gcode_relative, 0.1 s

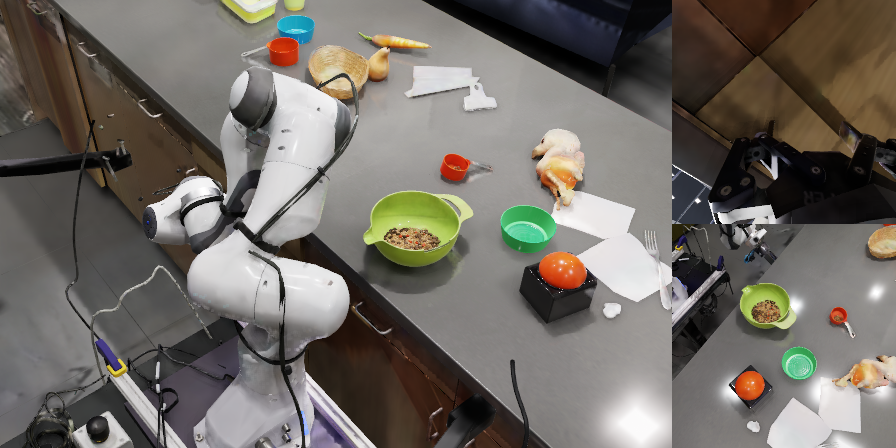R 311 465 -117, 84 -3 -54, -35 74 -57, 88. Camera -421 -673 1138, 47 56 -68, 77 -64 0

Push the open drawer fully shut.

G91 G1 X3.9 Y-0.1 Z0.1
